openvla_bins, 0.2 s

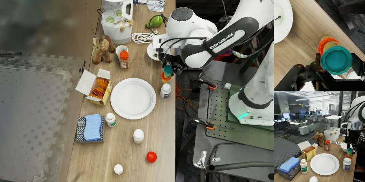R 148 -97 1046, 0 46 89, 65 68 -35, 51. Camera 1000, 0 -45 -89

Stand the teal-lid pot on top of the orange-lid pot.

128 128 128 128 128 128 32
